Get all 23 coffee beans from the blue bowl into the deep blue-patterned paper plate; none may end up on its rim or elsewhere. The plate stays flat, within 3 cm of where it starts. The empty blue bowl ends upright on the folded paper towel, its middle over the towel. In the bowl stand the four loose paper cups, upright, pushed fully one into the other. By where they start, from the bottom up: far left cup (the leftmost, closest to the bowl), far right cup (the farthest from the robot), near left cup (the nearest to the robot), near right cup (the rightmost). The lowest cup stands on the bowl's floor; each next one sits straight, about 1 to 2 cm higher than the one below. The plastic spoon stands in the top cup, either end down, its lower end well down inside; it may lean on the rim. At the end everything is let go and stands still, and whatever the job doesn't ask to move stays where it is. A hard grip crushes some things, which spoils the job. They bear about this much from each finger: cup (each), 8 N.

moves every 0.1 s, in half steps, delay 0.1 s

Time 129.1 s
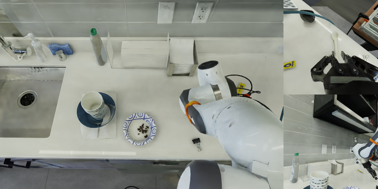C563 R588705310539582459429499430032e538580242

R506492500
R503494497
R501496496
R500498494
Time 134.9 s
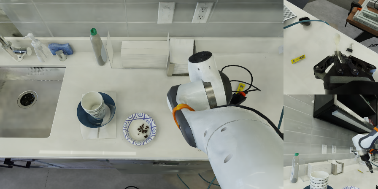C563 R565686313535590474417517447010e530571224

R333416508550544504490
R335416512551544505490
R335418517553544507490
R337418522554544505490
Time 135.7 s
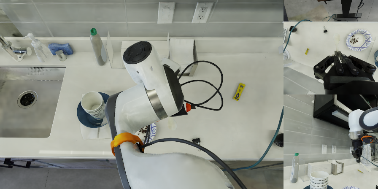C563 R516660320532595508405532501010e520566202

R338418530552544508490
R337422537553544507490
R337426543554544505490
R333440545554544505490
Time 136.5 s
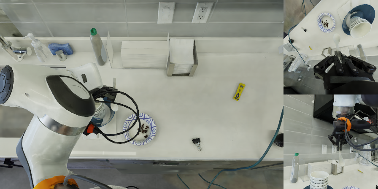C563 R466641327543579543418513556010e512568206

R353518552535538509490
R402522544519526509490
R441520536506516508490
R473514527498508506490
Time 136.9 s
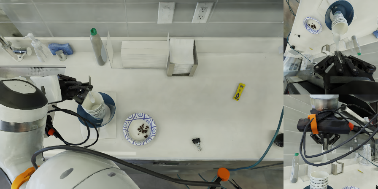C563 R449643331547573549427500569010e509571221

R490506518496504505490
R492502509
R493502505
R493504502
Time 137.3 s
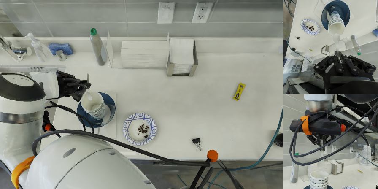C563 R448643333547574548429499570010e508573225

R494506500
R496506499
R498504499
hold
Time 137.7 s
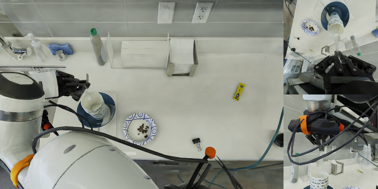C563 R447643333547574548429500570010e508573226

hold
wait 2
R501524498
R501550498
R501580498
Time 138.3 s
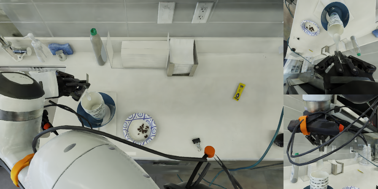C563 R448645333547575547429501570010e508574228

R502600501
R499608504
R498610509506498502490
R496594507507498504490
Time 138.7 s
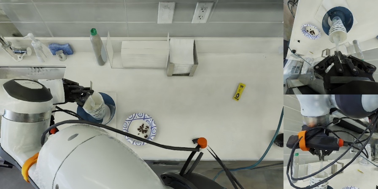C563 R448659332548575544429504571010e507575231

R496578507507498504490
R495562506507498504490
R495554506507498504490
R493536505507498504490
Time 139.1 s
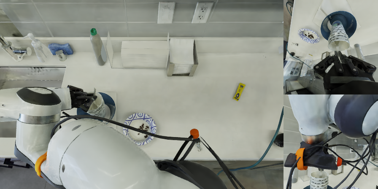C563 R448669333549575544430504571010e506577235

R493524505507496504490
R495512506509496505490
R496506505509498505490
R497506503507498504490
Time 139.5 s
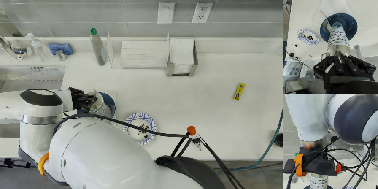C563 R448672333548575544429504571010e506578237

R497506503507498504490
R499504502506498502490
hold
R503498500
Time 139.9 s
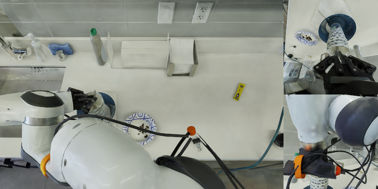C563 R447673333547575546429501570010e506578236

R504494498
R504492498
R503494500
hold
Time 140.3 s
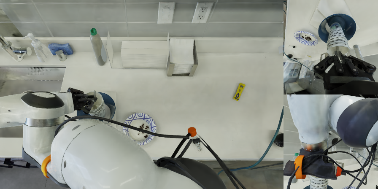C563 R448672333547575547429501570010e506578236

hold
hold
hold
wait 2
R500502500500500500535
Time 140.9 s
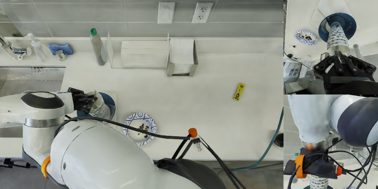C563 R448672333547574547429501570010e506578235

R498502499500500500535
R498502499500500500534
R498502499500500500525
R485478487500500500516
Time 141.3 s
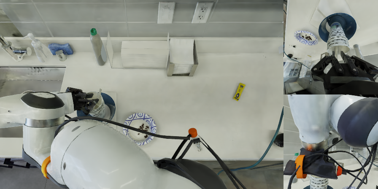C563 R448672333547574547429501570037e506577235

R473456473500500500507
R459426459
R451400449
R455390445
